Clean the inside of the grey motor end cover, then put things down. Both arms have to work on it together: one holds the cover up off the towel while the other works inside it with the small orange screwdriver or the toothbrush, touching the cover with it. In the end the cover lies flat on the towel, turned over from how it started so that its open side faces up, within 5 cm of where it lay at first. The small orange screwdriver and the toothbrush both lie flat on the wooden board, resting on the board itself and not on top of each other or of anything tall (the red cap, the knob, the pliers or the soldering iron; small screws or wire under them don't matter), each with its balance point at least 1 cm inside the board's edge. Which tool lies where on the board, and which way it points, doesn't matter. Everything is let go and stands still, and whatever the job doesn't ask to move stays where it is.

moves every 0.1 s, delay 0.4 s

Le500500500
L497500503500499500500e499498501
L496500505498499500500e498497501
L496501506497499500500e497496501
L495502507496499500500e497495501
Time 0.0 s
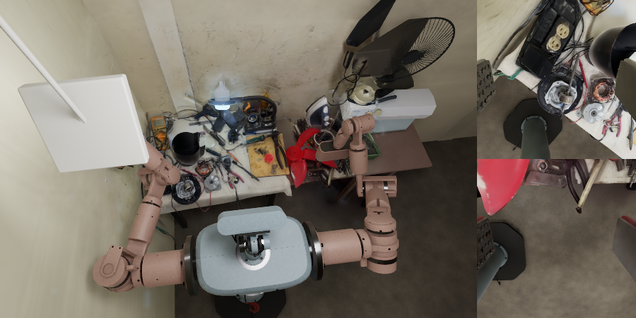C563 R601812401502600503599497512082e625779357 L398756384496596528566481573082e436734354

L494503509495499500500e497494501
L494504511494499500500e497493502
L494505512494499500500e496492502
L495506514494499501500e496492502
L496506515493499501500e496491502
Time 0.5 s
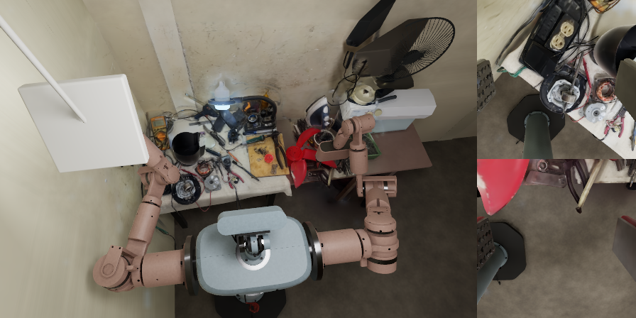C563 R601812401502600503599497512082e625779357 L396758386496598521564486576082e435733354

L497508516493500501500e495489502
L498509518492500501500e494489502
L501510518492500501500e494488502
L503511519493502502500e494488501
L506513520494503502500e495488501
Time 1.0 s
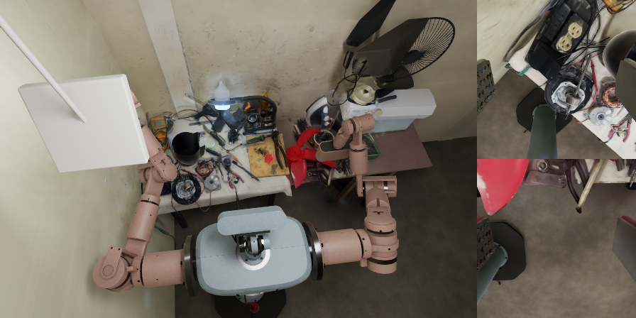C563 R601812401502600503599497512082e625779357 L394761393494600508562497578082e434729355

L509514520494503501500e494487501
L513514519495504501500e493486501
L517514519495505502500e493486501
L521515518496506502500e493486501
L524515517497507501500e493485500
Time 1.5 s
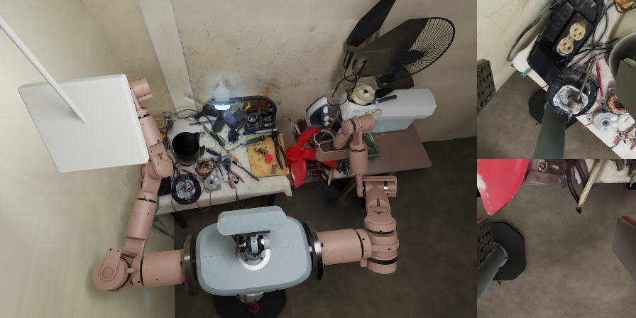C563 R601812401502600503599497512082e625779357 L397768402491599494564510577082e431723355

L529515515498507501500e492485500
L533515513498507500500e491485500
L537514510499508500500e490484500
L539512507500509499500e492485499
L544511503500509498500e492485499
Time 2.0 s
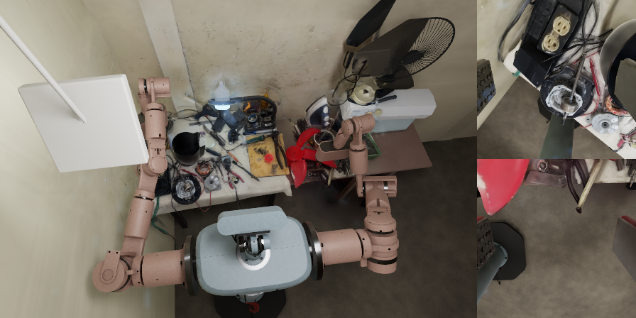C563 R601812401502600503599497512082e625779357 L408776411487598488570518569082e428716356

L547511499501510498500e490481499
L548509496501510497500e492477498
L540507490501508498500e495482498
L544505488502509497500e494486498
L546503485502510496500e494488498
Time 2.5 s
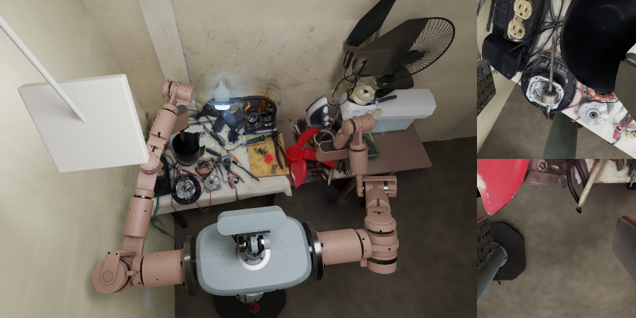C563 R601812401502600503599497512082e625779357 L431783414486599490580517557082e424710355

L543501482502509496500e495489498
L541500479502509496500e495489498
L538499478502508496500e495490498
L535498478502507496500e496491498
L532498476502507496500e496491498
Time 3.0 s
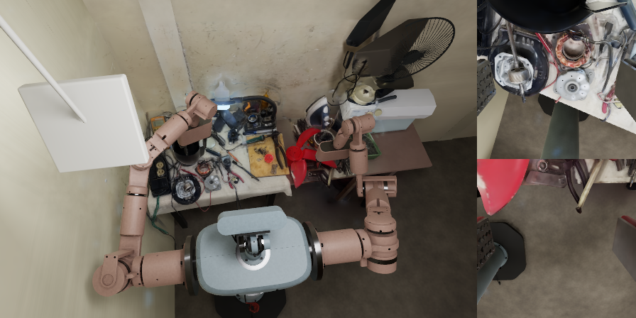C563 R601812401502600503599497512082e625779357 L452787406489599494588512545082e421703354

L527498477501506496500e496492498
L523497479501506497500e497494498
L521497480501505497500e497494498
L517498482501504497500e497495499
L513497486501503498500e497496499
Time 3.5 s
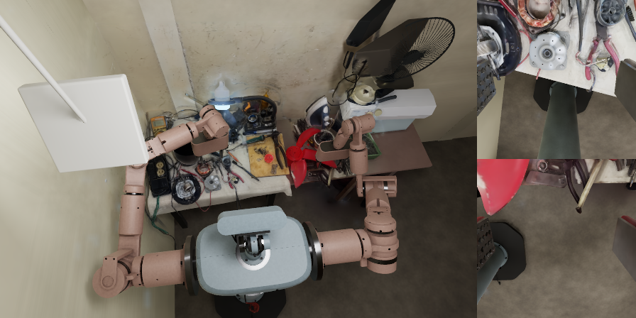C563 R601812401502600503599497512082e625779357 L469787394495600498594506534082e419698353

L509497490500503498500e498497499
L506498494e499498499
L503499498e499499500
hold
hold
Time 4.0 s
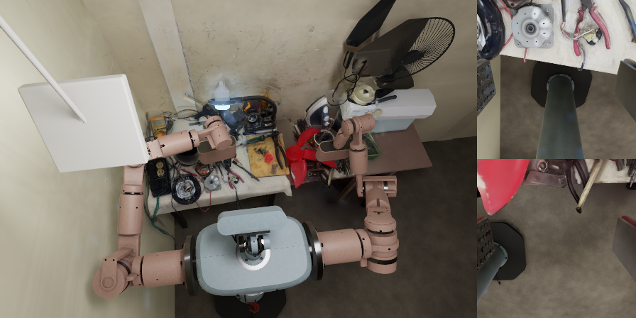C563 R601812401502600503599497512082e625779357 L477786386498600499596502527082e418696353

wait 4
L500502500e499503501
L500507500500502500500e498511503
L500513501500505500500e498522506
L500519501500506500500e497534509
L500524502500506500500e496544509
L500529503500505499500e496552508
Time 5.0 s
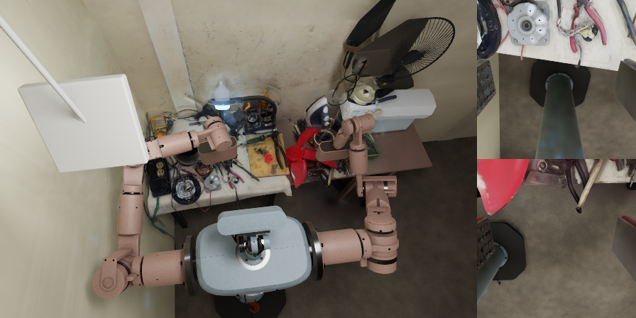C563 R601812401502600503599497512082e625779357 L478786386499600500597501526082e417699353

L498532504500504499500e495557505
L495535504500503499500e495562501
L492537503500500498500e495564496
L489537502500498498500e495563492
L485538500499496499500e497561487
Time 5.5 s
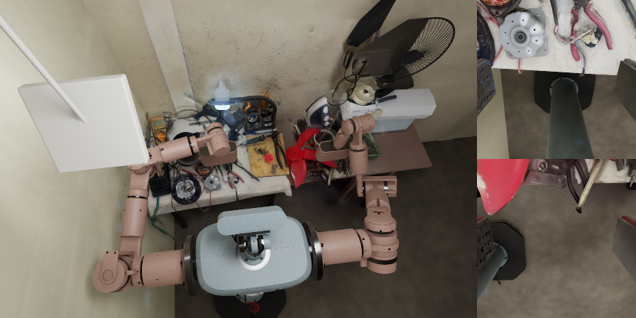C563 R601812401502600503599497512082e625779357 L477797388499600502599500516082e414720356

L481538498499494500500e498556484
L481535496498494501500e498548483
L482531494498494501500e500540484
L485524494498494501500e499530486
L491515495498497500500e499518491
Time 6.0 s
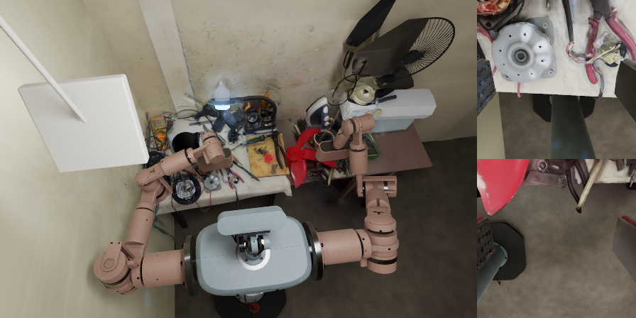C563 R601812401502600503599497512082e625779357 L470815390501600503598499521082e412748352

L496506498e500507496
hold
hold
hold
hold
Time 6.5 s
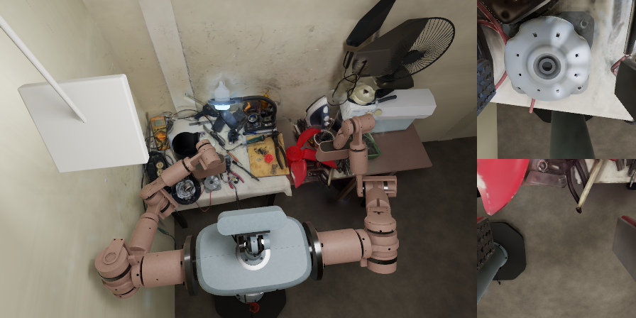C563 R601812401502600503599497512082e625779357 L464826388500600499596500527082e412763347

L498505500
L495511500
L496509499
L498508499
L500509500
L500509500
L499508500e496498501
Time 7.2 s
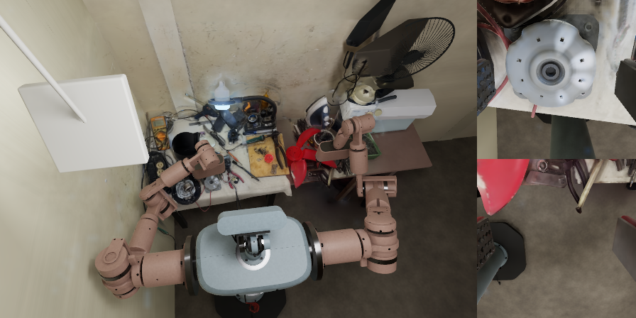C563 R601812401502600503599497512082e625779357 L462828388500600499596500527082e411764346

L500507500e496497501
L499506500
L500505500
L500505500
L500505500
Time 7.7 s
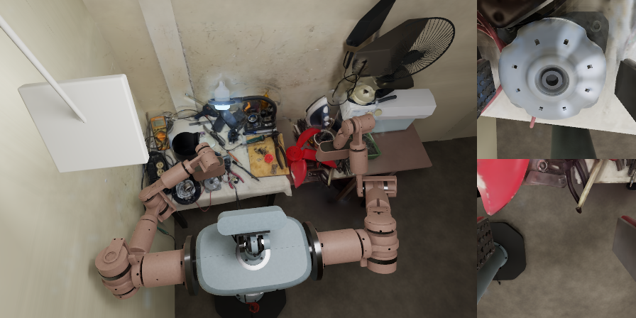C563 R601812401502600503599497512082e625779357 L462833387500600499596500527082e410766345

L500504500
L500502500500500500460
L500501500500500500460
L500501500500500500460
L500500500500500500460
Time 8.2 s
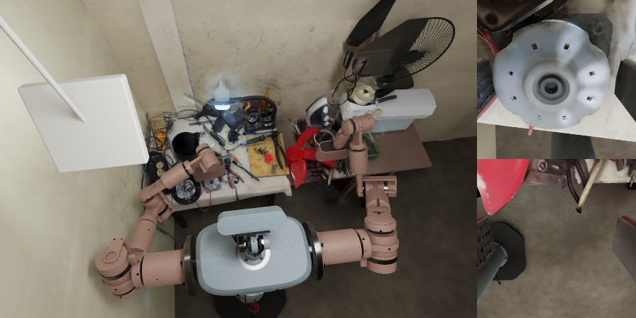C563 R601812401502600503599497512082e625779357 L462834388500600500596500527082e410766345

L500500500500500500460
L500490500
L500480500
L500466499
L500456500e497473513
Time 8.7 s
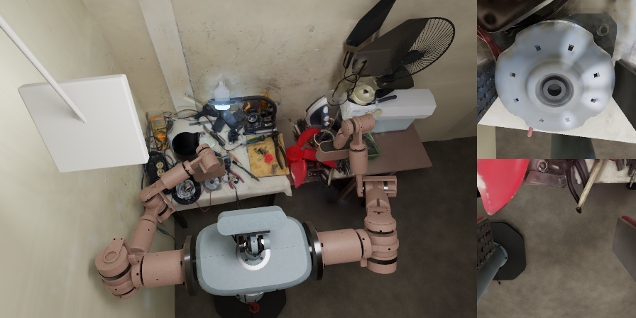C563 R601812401502600503599497512082e625779357 L462834388500600500596500527075e410765346

L501451502e498469515
L500450503
L500470502
L501490501
hold
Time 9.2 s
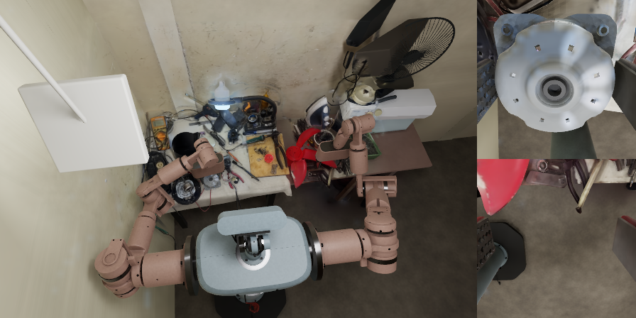C563 R601812401502600503599497512082e625779357 L462818387500600499596501527075e409759349

hold
L506501497499501498490e501503499
L521502488497505491490e501510496
L542502476494509481490e500521492
L559497466491512472490e501531487
L568487461491514465490e502538481
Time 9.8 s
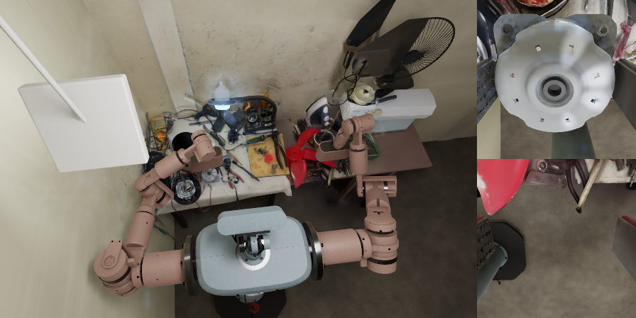C563 R601812401502600503599497512082e625779357 L462810388500600500596500527075e409755350

L573472460492513458490e503545475
L568455464494510453490e503549469
L555439474497506450490e504550463
L535429488499500449490e506549458
L513427502501494451490e507546455
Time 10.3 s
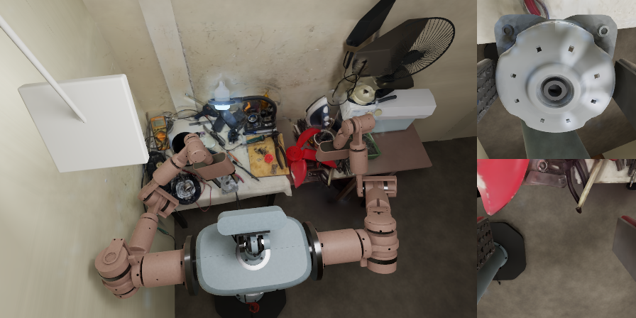C563 R601812401502600503599497512082e625779357 L493804372549585482587451508075e410769343

L491432514502488456490e508540454
L474441522502484461490e508535454
L462454525503483467490e508528457
L459467523502483475490e508522464
L464479518501486482490e507515472
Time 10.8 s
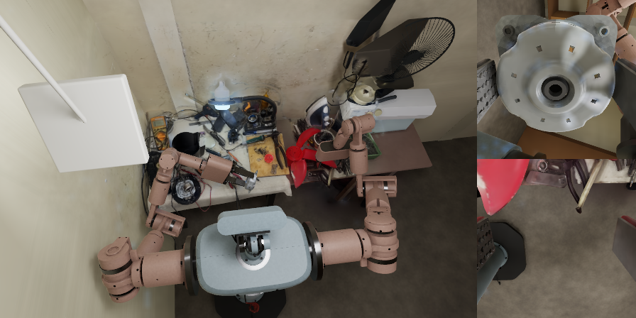C563 R601812401502600503599497512082e625779357 L508769368598516485517402504075e412791324

L477490511501492490490e504508484
L491497504500497496490e501503494
L498499501
hold
hold
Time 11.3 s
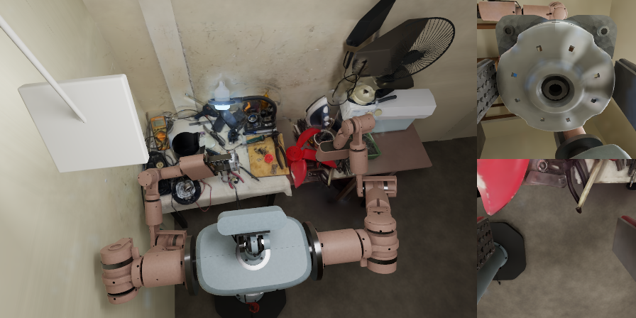C563 R601812401502600503599497512082e625779357 L490753378596476510476403498075e416802308

hold
R493501503500498501500e496500501
R473506509500494503500e486499505
R445511516499489505500e472497509
R419513520499484507500e459494513
R399514519500480508500e450490514
R389514514502477507500e445486512
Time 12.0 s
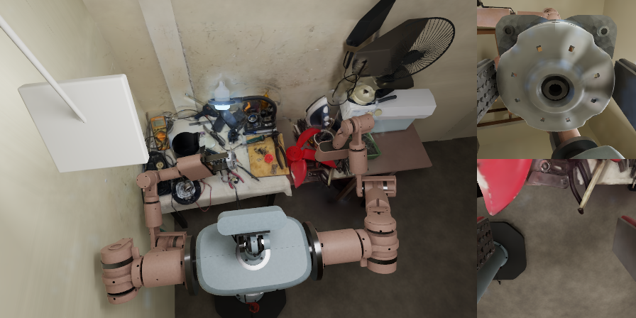C563 R597813402500600503599499515082e620778358 L490753378596475511475403498075e416803306

R383513506503476505500e440481511
R385511499504477503500e440477508
R395510494506478501500e443475505
R412508492508480499500e450476501
R430507492508483498500e457477499
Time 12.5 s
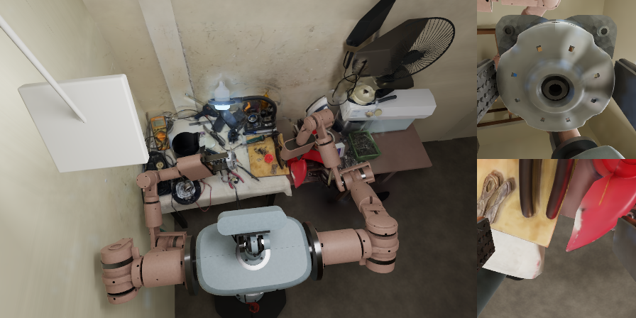C563 R547822410488599502587509549082e598773363 L490753378596475511475403498075e416803306

R450504494506488498500e469482498
R471502496504493499500e481489498
R488499498502497500500e493496499
R497500500
hold
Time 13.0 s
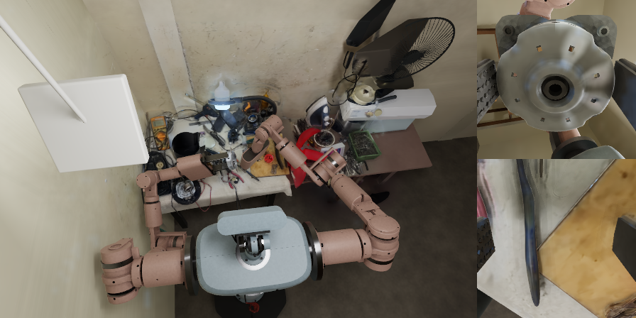C563 R505827407487599509567502575082e576763364 L490753378596475511475403498075e416803306

hold
hold
hold
R500503498500500500460
R499507497500500500460
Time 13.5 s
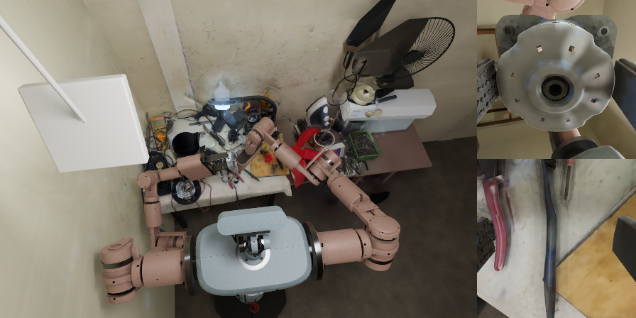C563 R503827407487599511565500576082e572761364 L490753378596475511475403498075e416803306

R499508497500500500469
R500509498500500500482
R500510499500500500492
R500510499
R500510500
R500507500
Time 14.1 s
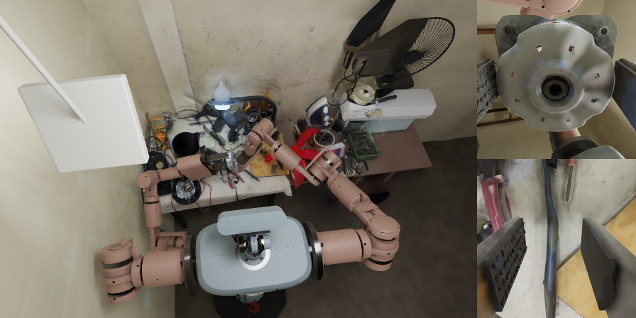C563 R502829406487599511564500576032e572762363 L490753378596475511475403498075e416803306

R500504499e503497503
R500503499e503497503
R501504500
R501503501
R500503500
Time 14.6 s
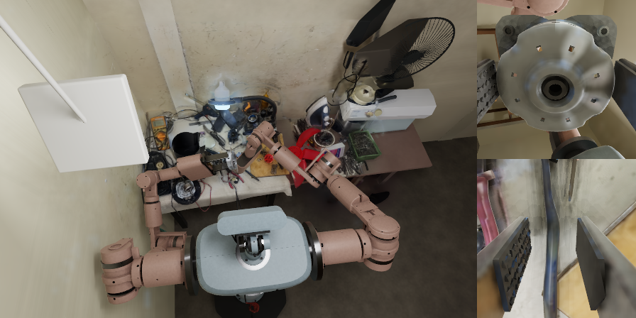C563 R502833405487599511564500577030e573763363 L490753378596475511475403498075e416803306

R500503500
R500503500
R500504500
R500504500
R500503499
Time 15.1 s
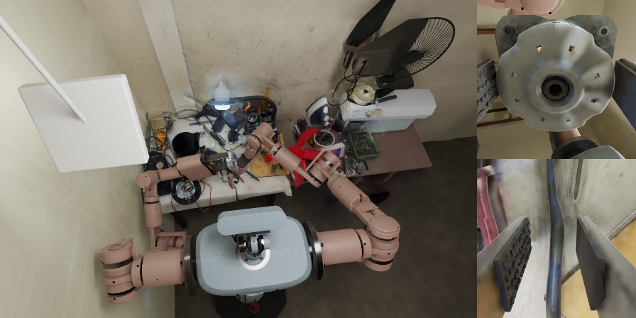C563 R502834406487599511565500576030e573763363 L490753378596475511475403498075e416803306

R500503500
R500503500e503497503
R500503500e503497503
R501503501
R501504500
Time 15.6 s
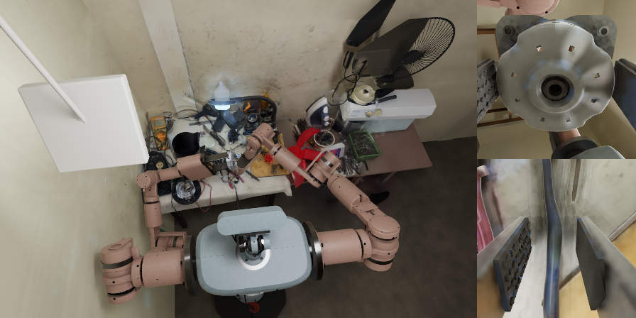C563 R502836406487599511565500576030e573763363 L490753378596475511475403498075e416803306

R500504500
R500503500
R500500500
hold
R500500500
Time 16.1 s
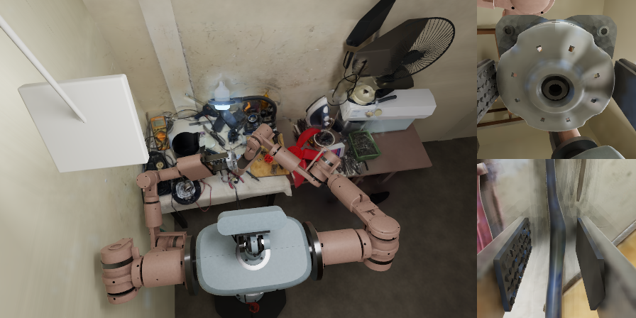C563 R502837406487599511565500576030e573763363 L490753378596475511475403498075e416803306

R501499499
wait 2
R500499500500500500471
R500499500500500500471
R500489500500500500493
R500479500500500500493
R500470500500500500493
R500464501
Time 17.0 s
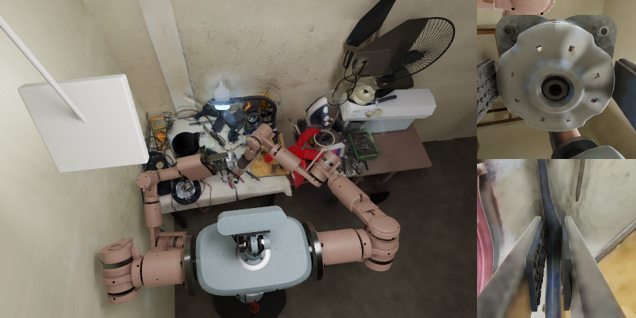C563 R502837406487598512564500577009e574762364 L490753378596475511475403498075e416803306

R500477502
R499492501
hold
hold
hold
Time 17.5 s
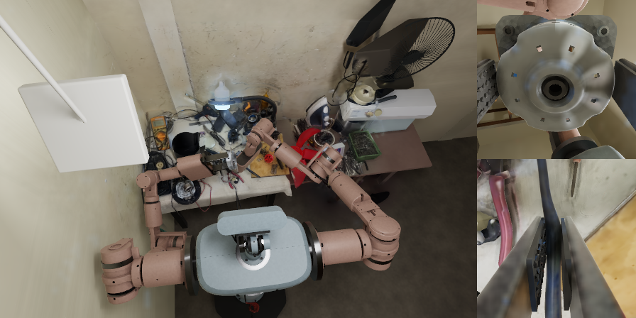C563 R502824406487598512564499577009e574759366 L490753378596475511475403498075e416803306

R504489496500496499493
R507478492499493498493
R512463488499487497493
R515452484499483497493
R517447483499483497493
R516448484499483496493
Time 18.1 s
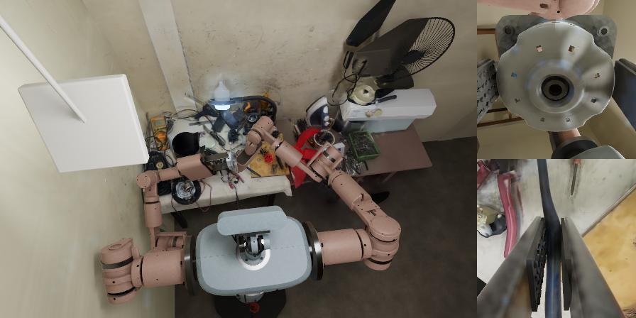C563 R504821404489599510561499580009e575755367 L490753378596475511475403498075e416803306

R516447484499482496493
R516446483500482496493
R517446483500483496493
R516447483499483496493
R516447483499482497493
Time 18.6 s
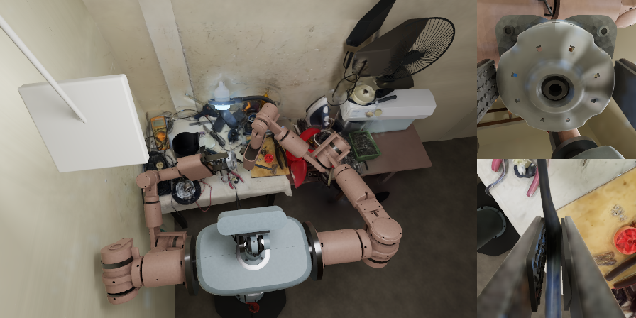C563 R512795394493600503532499595009e577743372 L490753378596475511475403498075e416803306

R515447482499482497493e502456504
R504455487499488497493e497456500
R495460492500492498493
R483468494501496499493
R475473495
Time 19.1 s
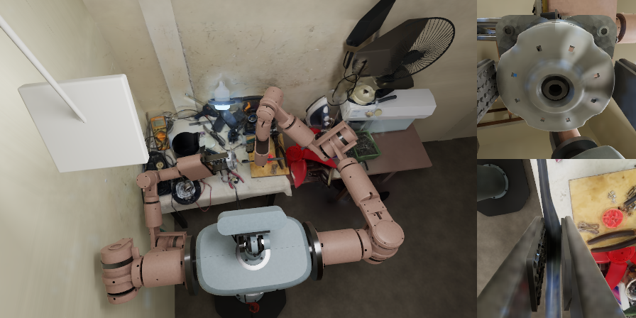C563 R520768385499600500499500600009e575726374 L490753378596475511475403498075e416803306

R474477496
R476479497e482468485
R486488498e491478491
R496496499
hold
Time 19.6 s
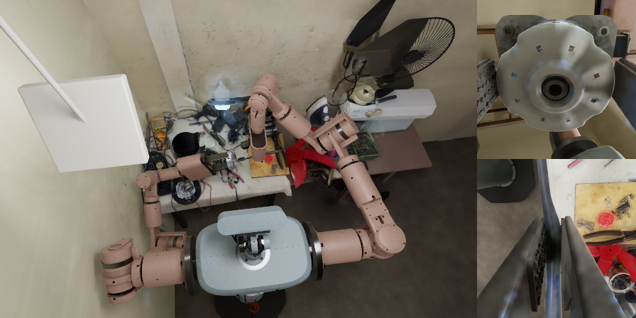C563 R513752382501600499493501600009e569710371 L490753378596475511475403498075e416803306

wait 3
R498500500
R497501500
R498501500
R498501499
R497501499e501493499
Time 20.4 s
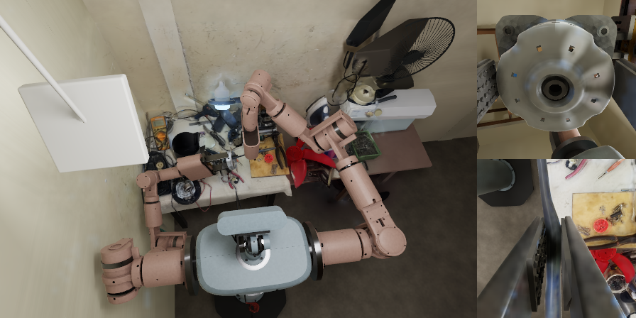C563 R509749381501600500493500600009e565703368 L490753378596475511475403498075e416803306

R497500500e502492499
R499499501
R498500500
R497501499
R500500500
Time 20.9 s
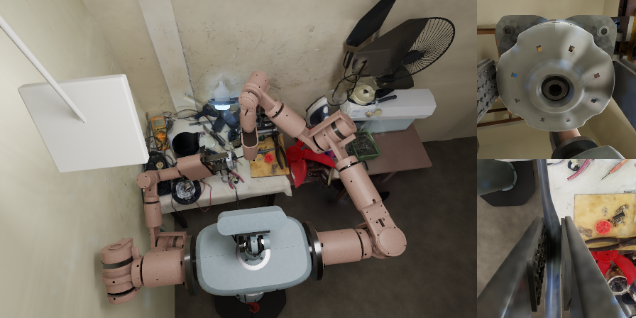C563 R508750381501600500492500600009e565702368 L490753378596475511475403498075e416803306

R500500500
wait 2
R498498500
R496496500
R496494502
R496493505
R498499506
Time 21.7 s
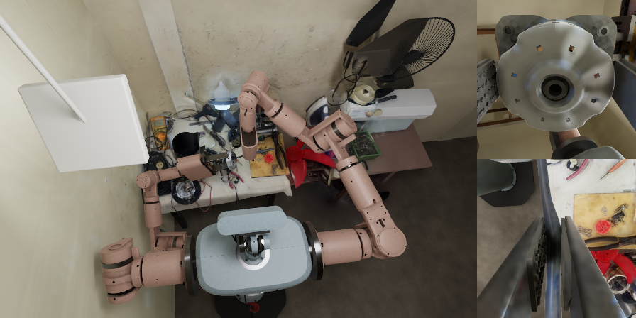C563 R507750381502600500493500600009e564701367 L490753379596475511475403498075e416803306

R499505507
R501510504
R502511501
R502510496
R502508493
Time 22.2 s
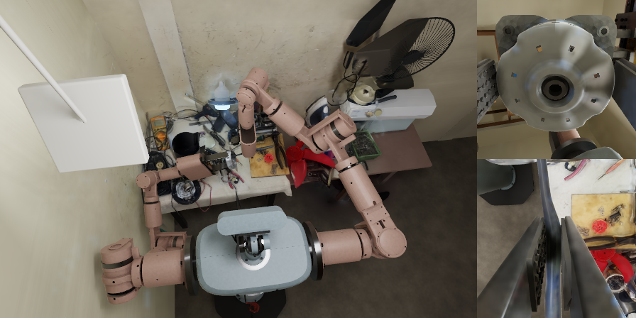C563 R507748383502600500491500600009e564699366 L489753379596474512474403498075e416803306

R502504491e506501503
R501500489e505498502
R499495491
R498493492
R497491495
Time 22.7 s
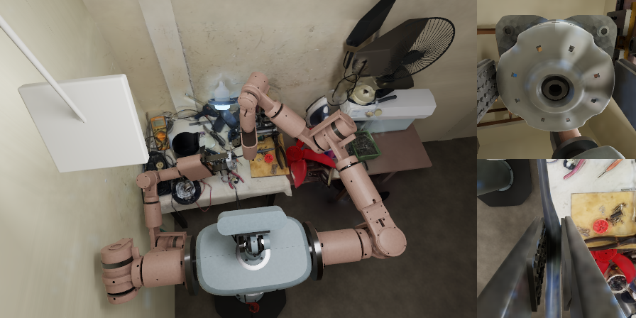C563 R508752382502600501494500600009e565702368 L490754378596475511475403498075e416803306

R496489499
R495490504
R496492507
R497496509
R497499510
